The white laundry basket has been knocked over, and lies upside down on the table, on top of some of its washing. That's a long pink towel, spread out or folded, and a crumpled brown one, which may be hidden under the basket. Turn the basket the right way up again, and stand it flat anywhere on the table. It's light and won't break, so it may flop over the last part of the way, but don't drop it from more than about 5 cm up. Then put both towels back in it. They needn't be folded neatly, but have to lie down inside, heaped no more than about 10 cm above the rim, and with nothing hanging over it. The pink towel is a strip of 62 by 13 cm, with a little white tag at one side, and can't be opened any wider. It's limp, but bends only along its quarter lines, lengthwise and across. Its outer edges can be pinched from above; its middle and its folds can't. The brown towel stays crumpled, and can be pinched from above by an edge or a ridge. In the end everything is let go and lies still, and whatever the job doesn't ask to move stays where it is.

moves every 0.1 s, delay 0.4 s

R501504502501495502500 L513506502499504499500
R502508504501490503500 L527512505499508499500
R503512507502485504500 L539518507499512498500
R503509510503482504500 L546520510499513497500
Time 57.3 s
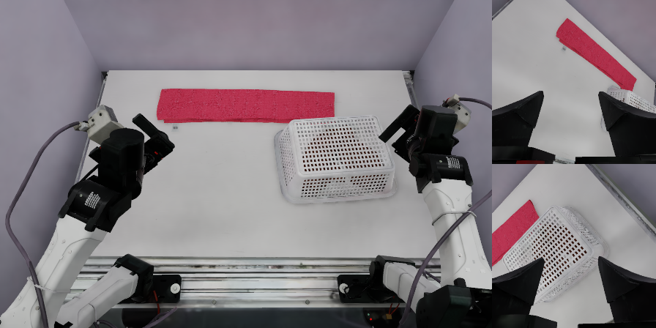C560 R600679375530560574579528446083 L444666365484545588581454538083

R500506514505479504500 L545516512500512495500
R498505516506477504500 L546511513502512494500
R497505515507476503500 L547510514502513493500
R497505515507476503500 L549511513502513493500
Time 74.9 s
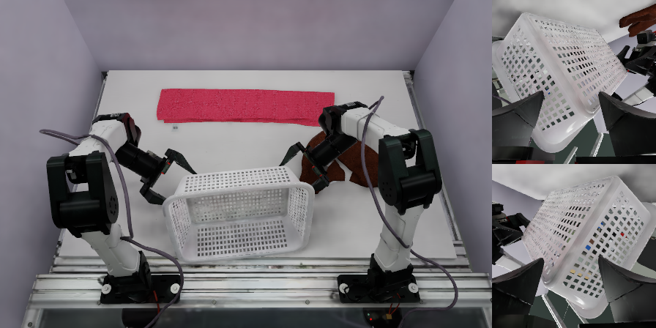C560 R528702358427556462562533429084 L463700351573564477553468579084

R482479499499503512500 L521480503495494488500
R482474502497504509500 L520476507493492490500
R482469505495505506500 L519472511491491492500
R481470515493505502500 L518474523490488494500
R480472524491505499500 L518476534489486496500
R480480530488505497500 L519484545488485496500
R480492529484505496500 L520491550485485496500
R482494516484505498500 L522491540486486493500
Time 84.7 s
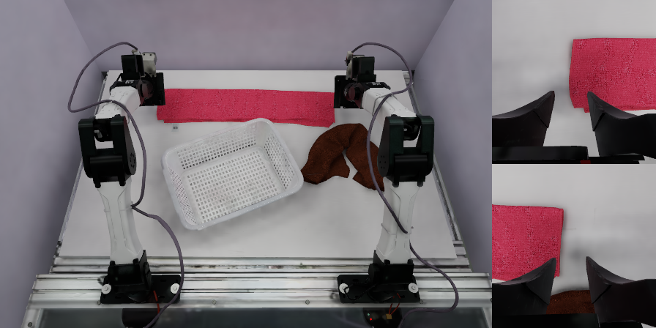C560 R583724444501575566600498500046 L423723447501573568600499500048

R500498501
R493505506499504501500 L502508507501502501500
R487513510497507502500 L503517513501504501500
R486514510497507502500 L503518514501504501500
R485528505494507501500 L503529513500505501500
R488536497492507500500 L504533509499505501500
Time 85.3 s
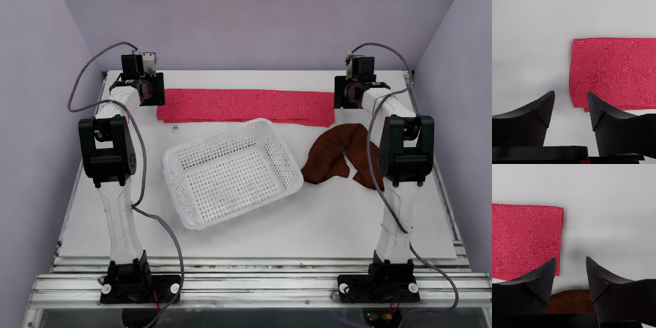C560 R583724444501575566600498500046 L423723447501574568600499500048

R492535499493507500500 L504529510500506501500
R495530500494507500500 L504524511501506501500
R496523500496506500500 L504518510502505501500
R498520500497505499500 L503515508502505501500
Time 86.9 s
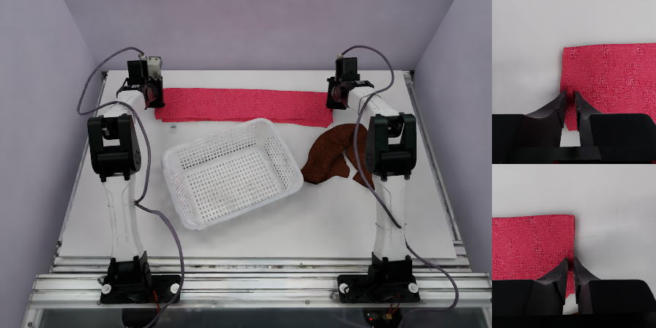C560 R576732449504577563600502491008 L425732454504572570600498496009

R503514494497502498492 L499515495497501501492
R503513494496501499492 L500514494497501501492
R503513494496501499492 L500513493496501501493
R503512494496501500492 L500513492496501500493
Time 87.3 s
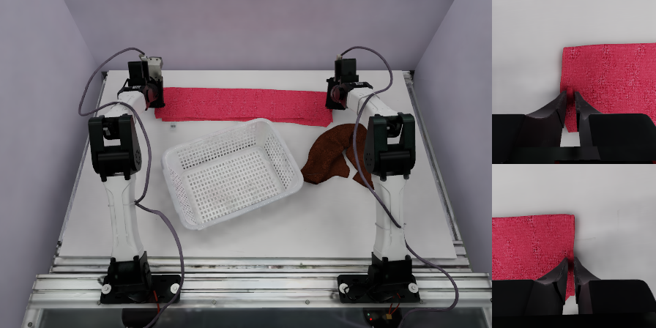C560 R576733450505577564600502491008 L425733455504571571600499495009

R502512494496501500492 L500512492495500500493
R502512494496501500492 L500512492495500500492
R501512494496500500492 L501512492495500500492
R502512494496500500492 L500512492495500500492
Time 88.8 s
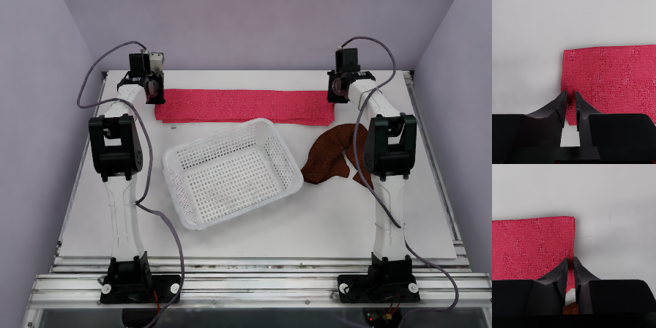C560 R576725450506579562600499491008 L426729453502575566600502495009

R490435504514494502492 L506422507515498497493
R489418506518494502492 L507405507519498496493
R490426505516494502492 L507415507517498496493
R490432504515494502492 L506422506516498496493
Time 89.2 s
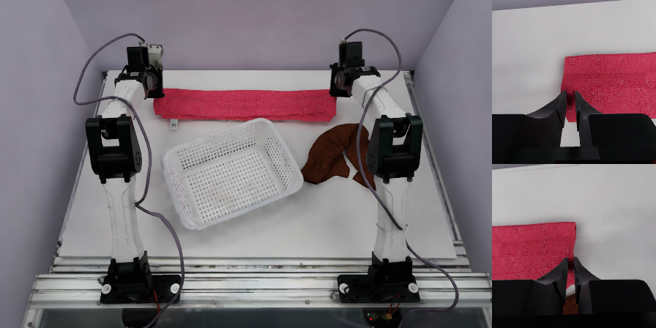C560 R576716450506575565600499492008 L427720453502572570600503495009

R490439504514494502492 L506429506515498496492
R488423503515494501492 L508412504516497496492
R488428503514494501492 L508416504515497496493
R489430502514494501492 L508417504515497496493
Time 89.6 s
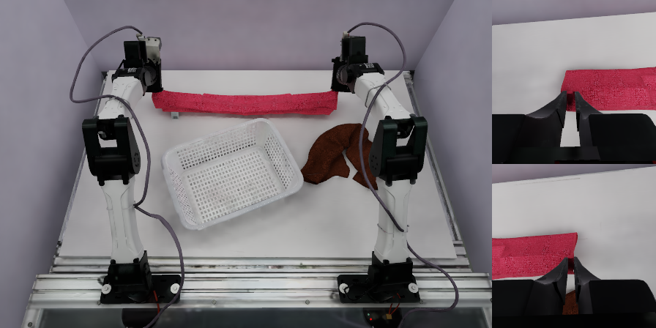C560 R575708450505572570600500492008 L427711454502568573600503494009

R490432502514494502492 L506421504515497496493
R492436502513495502492 L505429503514497496493
R490416502516495502492 L505410502516497496493
R490420502515495502492 L505411502516497496493
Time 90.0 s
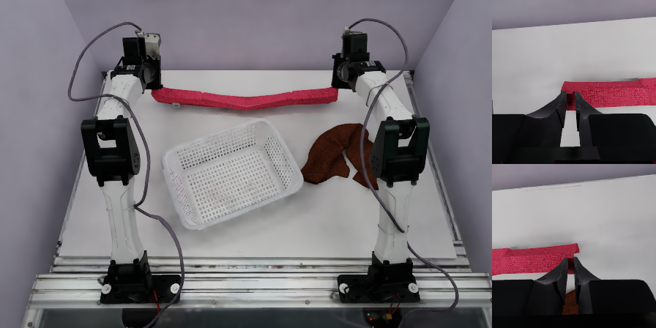C560 R575705450505570571600501493008 L428709454502567574600503494009

R491424501514495501492 L504414502516497497493
R489419494513494501492 L504412487513496497493
R486416486511493501492 L503412473509495497493
R487427486509493501492 L503424475508495497493
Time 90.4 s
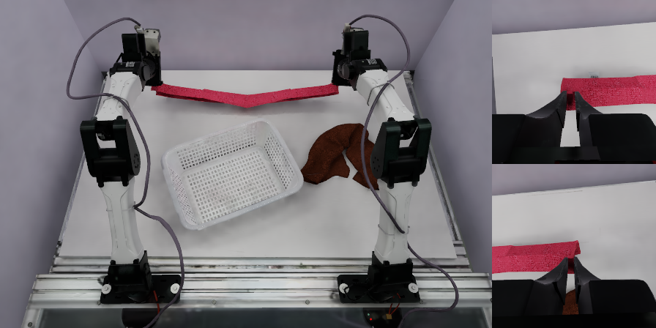C560 R574699451504567574600501494008 L429702454502565576600503495009

R483424479509491500492 L502419462508493496493
R487438482508492500492 L501433471508494497493
R485438477506491500492 L500439457504493496493
R484442476506491500492 L499450453501492497493
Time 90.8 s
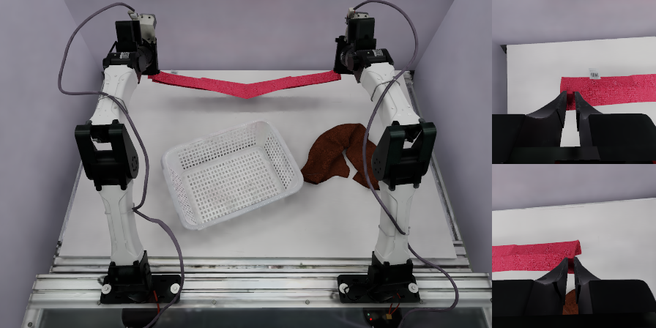C560 R572686451502562579600502496008 L430688452502561579600502496009

R483445472505490500492 L499461446498491496493
R482447470506490500492 L499463445498491497493
R486452475506491500492 L499468457500493497493
R487459475505491500492 L498471457499492497493
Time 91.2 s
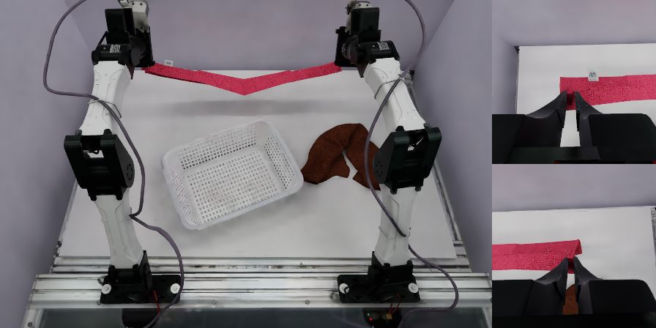C560 R570676448499560580600502500008 L430673444499558582600502500009

R487467475503491500492 L498476455498492497493
R485472472502490500492 L498479448496492497493
R486474475502491500492 L500479455498493497493
R485472474503491500492 L499477454499493498493
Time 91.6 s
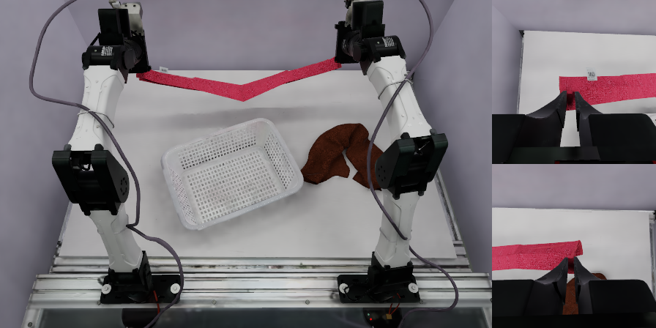C560 R566668443495558581600501505008 L430667432495561579600501505009

R486470474504491500492 L499480452498492498493
R485472472503491500492 L498484446496491498493
R487473476503492501492 L498485455497493498493
R486473476503491501492 L498485454498493498493
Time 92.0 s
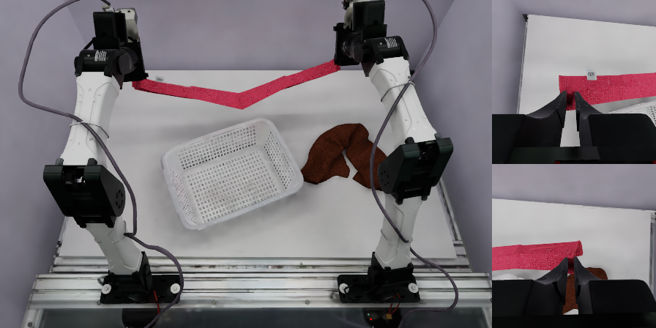C560 R564665437491560580599500511008 L430663419491565575599501511009

R487475474502491501492 L497487452498492498493
R486477471501490500492 L498491445497492497493
R487476475502491501492 L499489454498493498493
R485475474502491501492 L499488453499493498493
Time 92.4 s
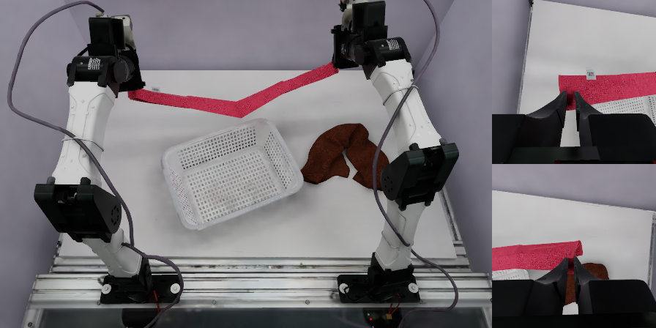C560 R561663432488560579599499516008 L429660407487568572599501516009

R485476473501491501492 L499490452499492498493
R484478470500491501492 L500494446498492497493
R486479473501492501492 L499493454499492497493
R485478472501492502492 L499491454500492497493
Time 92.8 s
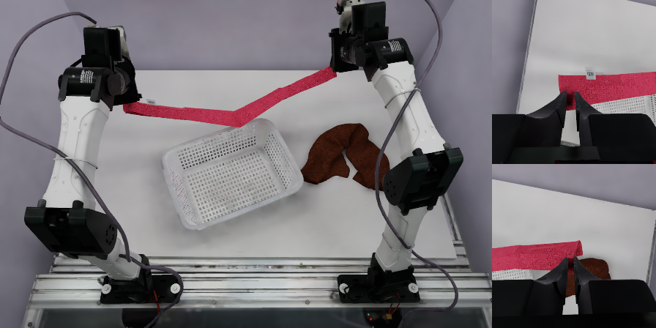C560 R559661427484562577598499521008 L429658395484570569598501522009

R484478471500491502492 L500493453500492498493
R482478468499490502492 L501497447499491498493
R484480472499491502492 L500496455500492498493
R482477470499491503492 L500494454501491497493
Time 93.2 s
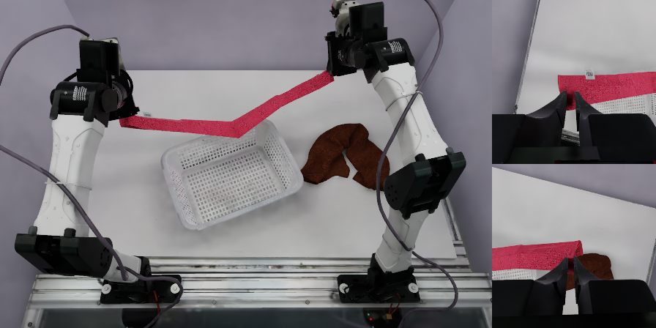C560 R556660422481564574597499526008 L429657384481572567597501526009

R480473468500491504492 L501495454501491496493
R476469464500490505492 L504497449500490495493
R479468468502491505492 L502497457500491496493
R473467467501492508492 L507497464502490494493
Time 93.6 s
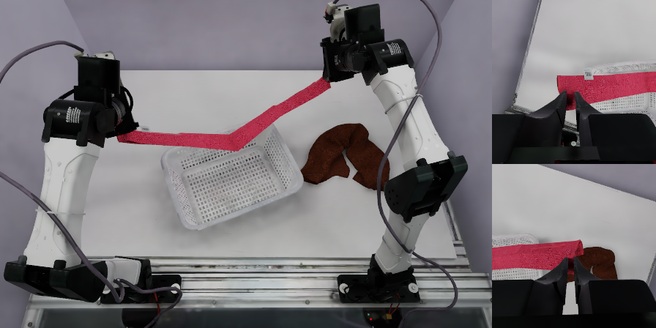C560 R552661416477569569595500532008 L431655371479572566595500531009

R468469466499492510492 L514500472502490492493
R461471463497492513492 L522500475503490490493
R466474468497494512492 L515500480502490492493
R465482470495496514492 L517503491504490490493
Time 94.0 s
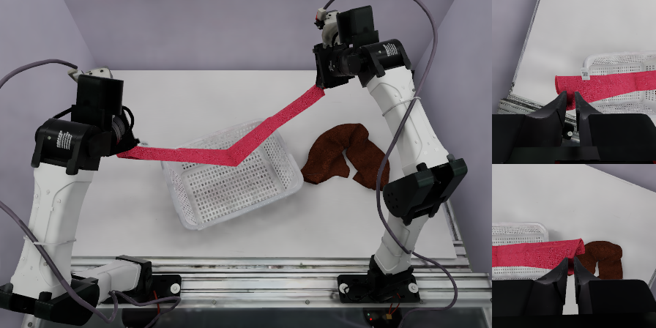C560 R547660410473572564593501537008 L433654361479572566594497534009

R464486473493498516492 L521506502506491488493
R460488473492499517492 L529508510507493486493
R458500473490498517492 L532515514508494484493
R461511475489499517492 L531519517510494482493
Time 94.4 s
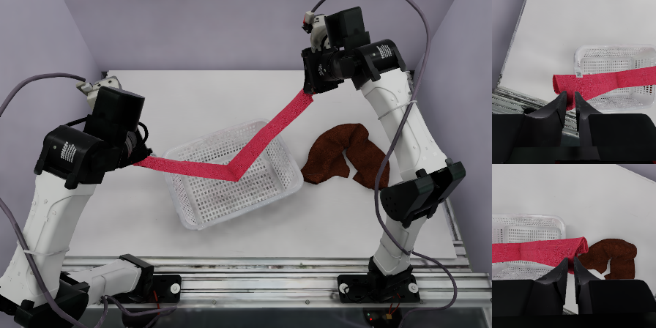C560 R537658401465574558590508544008 L442654354482572567593490536009

R464520478488499516492 L530524517510494482493
R467519481491500518492 L529524517512495480493
R467513483496499520492 L529521518514495479493
R466514480496498520492 L529522518512496479493
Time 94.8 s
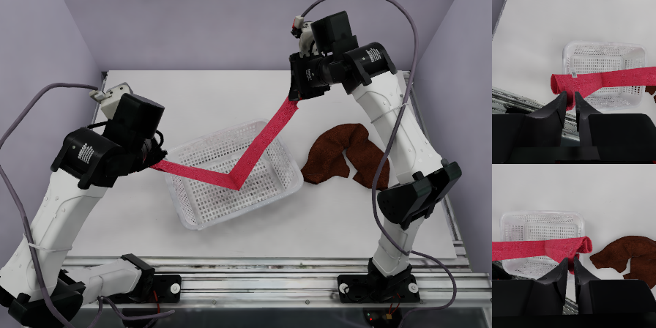C560 R528658396458574553588519543008 L449658355485572567591482539009

R463517482496497521492 L532526518510498480493
R462517484496496521492 L534526519511498479493
R464515483496495520492 L532522517511499480493
R457516476494494522492 L541517520513500475493
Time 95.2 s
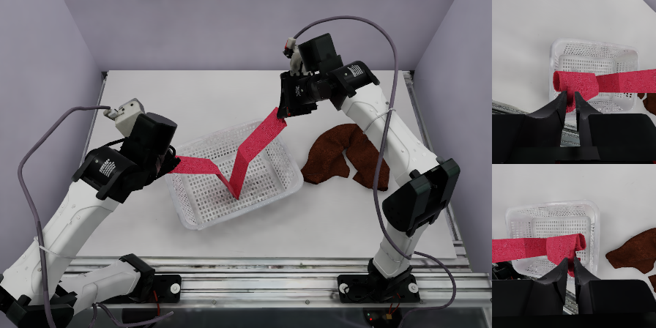C560 R522672392453576544587533537008 L455671359491569571586470540009

R447519471492492525492 L555513526515502469493
R444516467491490525492 L562506527515504467493
R436513462489487527492 L573499530517507462493
R436494463492485527492 L575477531519509462493
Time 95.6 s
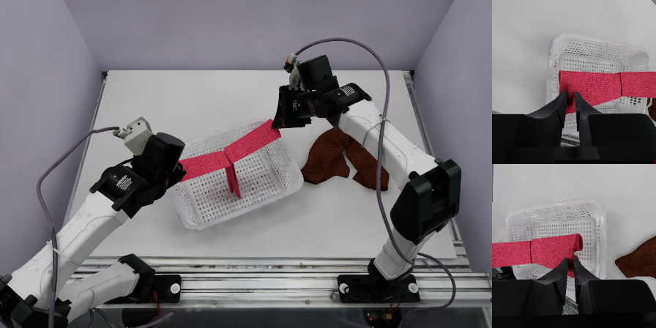C560 R520682392449572547586539532008 L454685359488568572584468544009

R436482465494483526492 L573463532521510462493
R452486476497487521492 L551471522516506472493
R470497487497493516492 L532489516511502480493
R478505488497494513492 L524500511508500484493
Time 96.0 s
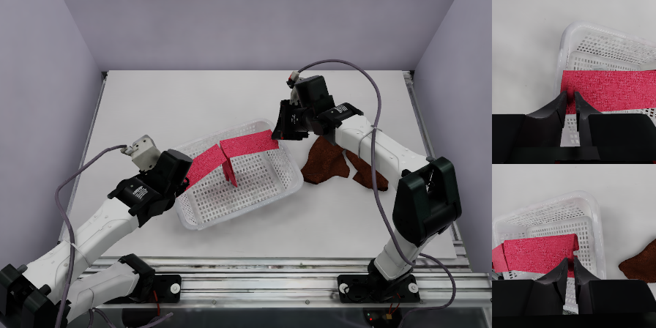C560 R520695392451572549587542524008 L453700359482570569582472550009

R480507489497495511492 L520505509506500487493
R479504491498495510492 L518501509506499488493
R480501492499495510492 L517498509506499489493
R482500492499495509492 L515497508505499490493
